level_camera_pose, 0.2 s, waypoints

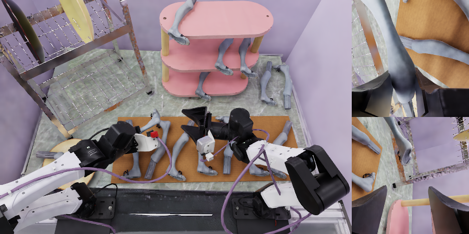R 50 757 441, -99 7 14, -2 -94 35, 65. L -151 812 405, 30 68 67, 25 62 -74, 31. Camera 944, 2 86 52, 100 -3 0
R513689360401507514498406535065 L462703351530568567525562426031

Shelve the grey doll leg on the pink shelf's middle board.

R508694355401511501490407536066 L462700354538563568503572431000
